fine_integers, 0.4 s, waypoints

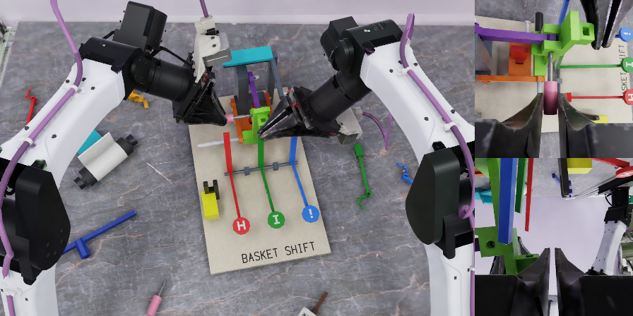R 377 -39 167, -26 66 -71, -96 -27 9, 5. L 418 43 166, 1 -85 -52, -95 -17 26, 13. Camera 5 6 868, 42 1 -91, 0 -100 -1
37704,-3948,16742,-20409,16024,9187,524,41769,4275,16554,17922,-12959,7446,1350

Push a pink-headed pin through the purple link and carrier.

37707,-3936,16747,-20417,16019,9175,512,41837,3750,16379,17972,-12959,7394,0
